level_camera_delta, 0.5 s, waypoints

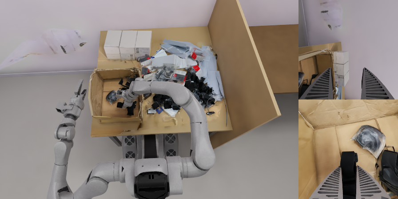R -219 1254 527, -37 93 6, 15 0 99, 36. L -434 976 541, 3 29 96, 4 -96 29, 78. Camera 1330, -2 91 41, 100 2 0

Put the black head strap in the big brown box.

R499504496500500500489 L500500500500500500502
